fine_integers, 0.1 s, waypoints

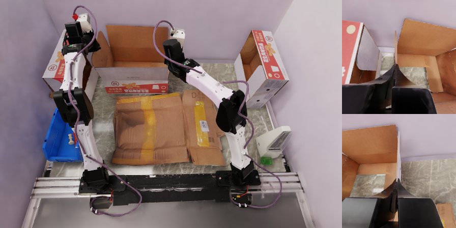R 543 -15 254, 94 1 -33, -3 -99 -11, 2. L 626 350 251, 90 -11 -43, -3 -98 19, 2. Camera -191 45 943, 50 -6 -86, -5 -100 4
54319,-1484,25377,-25054,1350,-17720,219,62649,34969,25065,25103,1124,15622,221

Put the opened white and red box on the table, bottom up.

55527,-1143,23391,-25156,1354,-17585,0,63530,35470,22228,25232,1212,15309,0
